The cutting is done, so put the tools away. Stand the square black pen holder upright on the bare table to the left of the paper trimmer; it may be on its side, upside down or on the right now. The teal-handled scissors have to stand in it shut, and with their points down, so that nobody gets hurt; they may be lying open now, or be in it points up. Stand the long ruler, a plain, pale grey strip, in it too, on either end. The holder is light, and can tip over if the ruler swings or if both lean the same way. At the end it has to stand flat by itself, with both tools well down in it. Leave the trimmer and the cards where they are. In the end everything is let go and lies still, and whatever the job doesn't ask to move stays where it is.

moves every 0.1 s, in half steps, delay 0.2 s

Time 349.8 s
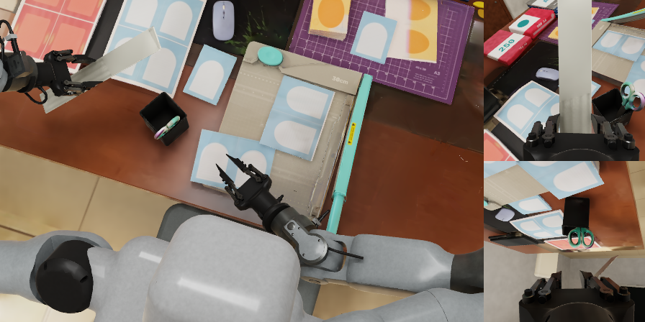C577 R485831328439537570428513431030e614763259 L421827374559573533530517406050e345776270

L550470527503486484490
L560466525502486482490
L539480514500492489490
L537480514502492489490
L549470525503486484490e497482516
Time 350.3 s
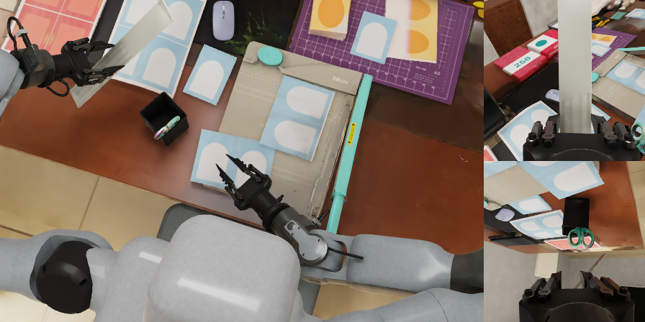C577 R485831328439537570428513431030e614763259 L433820381565564542544514411050e345777273

L562466524502484482490e497474522
L538484510501492491490
L541492496500492489490
L556484497502484482490
L558484490503488484490
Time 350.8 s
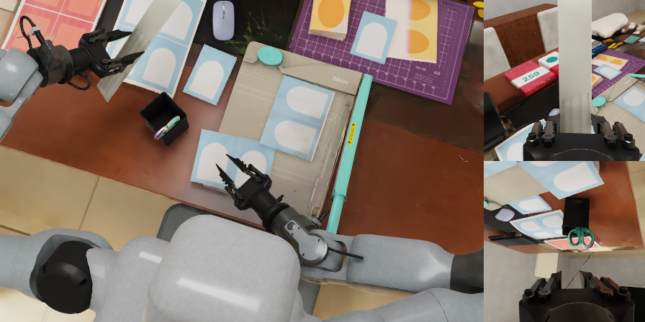C577 R485831328439537570428513431030e614763259 L445813386567555550554510416050e345773276

L548492479502492487490
L540498475502492489490e498496490
L537502472503494490490e497492491
L530502477502494493490
L520500484500496494490
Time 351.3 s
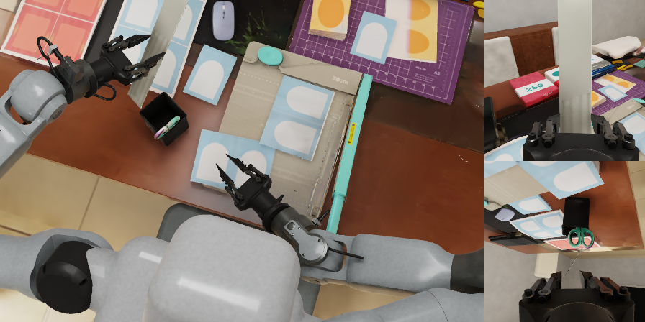C577 R485831328439537570428513431030e614763259 L457810383567545559565503424050e345774275

L515502484
L512504487501498496490
L512502487
L510504488499498496490
L509502490
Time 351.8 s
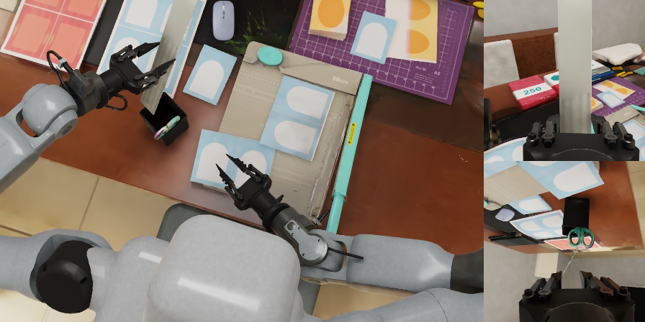C577 R485831328439537570428513431030e614763259 L461810380567542562567501426050e345774274

L509502490501498497490
L509502490501498497490
L506502494e498490501
L503500497e498490501
hold
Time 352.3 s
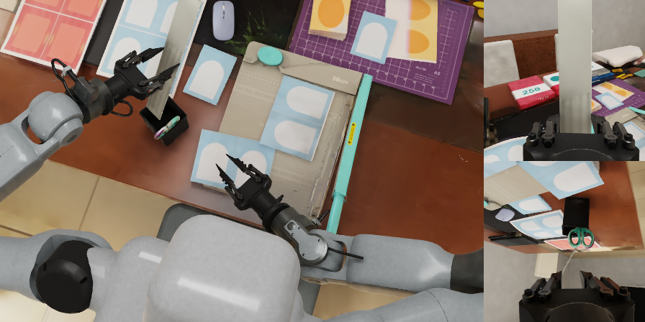C577 R485831328439537570428513431030e614763259 L463811378566541563569500427050e345774274

hold
hold
L501518504498498501490
L504538505497498503490
L504562505493500505490
L501568508494500506490
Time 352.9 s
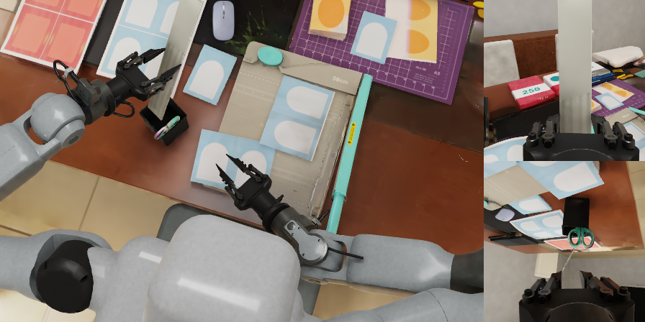C577 R485831328439537570428513431030e614763259 L464813378566541563569500428050e345772276

L499574509493500509490
L501574508492500507490
L499574509492500507490
L496572508493498509490
L496546506496498506490
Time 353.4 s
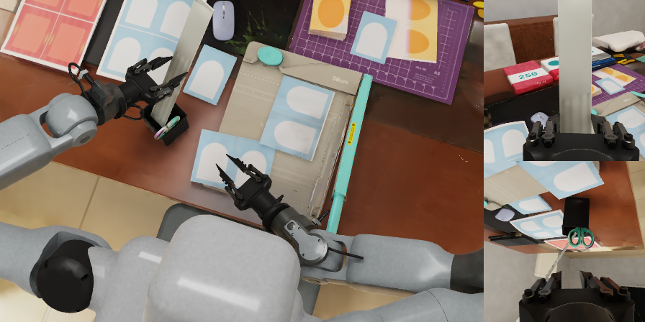C577 R485831328439537570428513431030e614763259 L466829379564547560569499427050e346762288

L499540503497500503490
L498540505497500503490
L497542503496500506490
L496532506
L498526505497500503490
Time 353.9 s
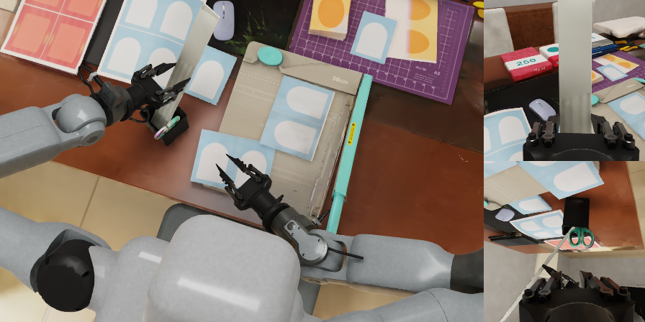C577 R485831328439537570428513431030e614763259 L467840380562552559569500427050e350755300

L495524504
L497518503
L495516504
L497516503499498503490
L497516503
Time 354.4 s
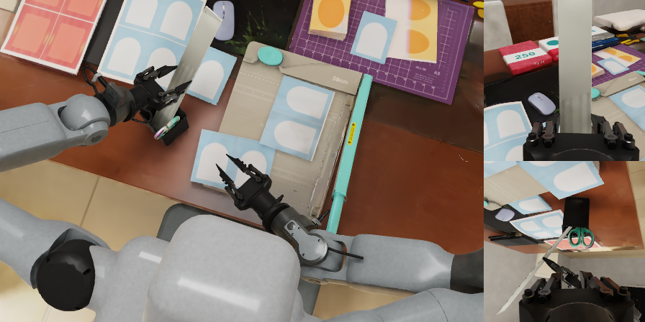C577 R485831328439537570428513431030e614763259 L467845381561554558569499427050e353752305

L499514503499500503490
L497510503
L498504505
L498500505
L498500505
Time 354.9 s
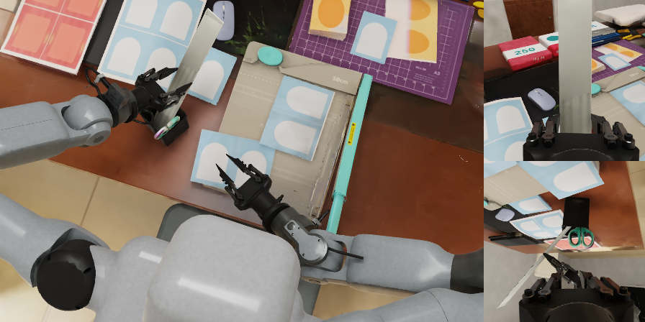C577 R485831328439537570428513431030e614763259 L467848381560556557569500427050e355751308

L497500503
L497500503
L497500503
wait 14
L497498497500500500514
L494494494500500500508
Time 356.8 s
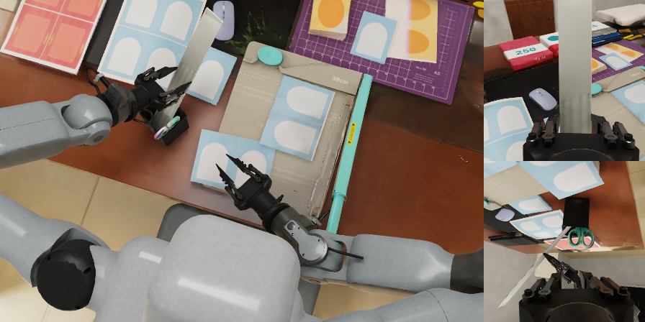C577 R485831328439537570428513431030e614763259 L466848381560556557569500428050e355752307

L485486482498500501515
L479478471498502501509
L467466461499500498506
L460458453
L462454454
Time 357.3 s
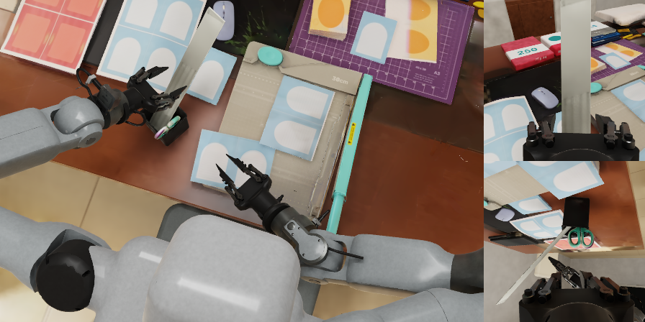C577 R485831328439537570428513431030e614763259 L461845378560556557569501427065e350757296

L465448462
L472460470
L479474476
L491486486
L500496494e499492496
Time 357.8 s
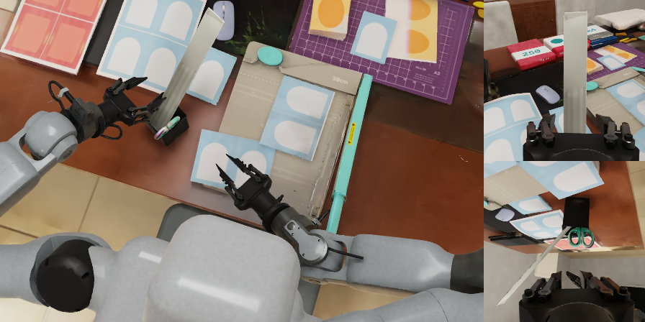C577 R485831328439537570428513431030e614763259 L452835369560555558569500428065e344776265

L503500497e498490505
L503502497
L503500497
L503500497
L501502497
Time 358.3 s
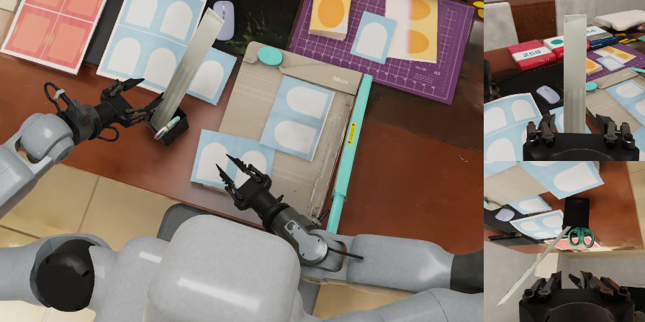C577 R485831328439537570428513431030e614763259 L451834368560555558569500428065e344776262

hold
hold
hold
hold
hold
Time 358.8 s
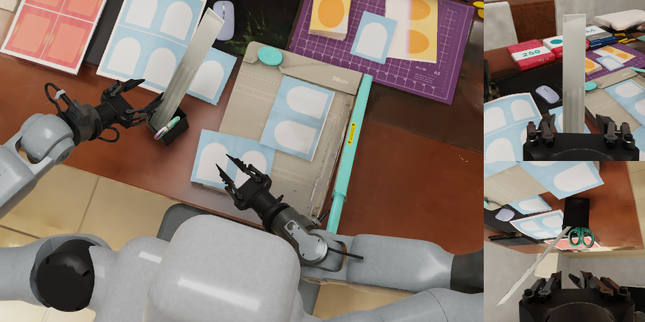C577 R485831328439537570428513431030e614763259 L451834367560555557569500428065e344776262

hold
hold
hold
hold
hold
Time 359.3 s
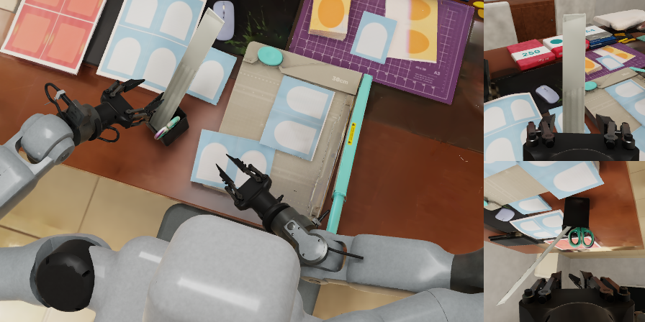C577 R485831328439537570428513431030e614763259 L451835367560556557569500428065e344776262

hold
hold
hold
hold
hold
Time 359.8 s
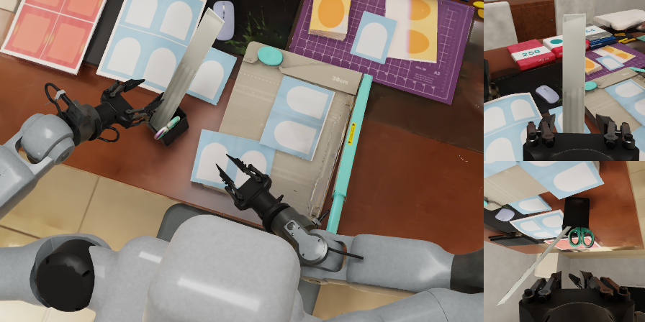C577 R485831328439537570428513431030e614763259 L451835367560556557569500428065e344776262

done
